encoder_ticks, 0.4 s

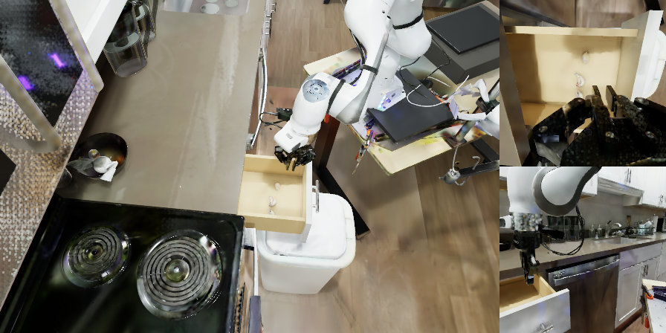R joints 12 15 13 -120 -10 139 -28, 545 244 3, 9 -2 -100, -86 50 -9, 16. Camera 946 778 1001, -23 -50 -84, -90 43 0
2184,2214,2201,678,1937,3628,1732,16

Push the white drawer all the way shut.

2334,2130,2219,490,1569,3753,2231,0
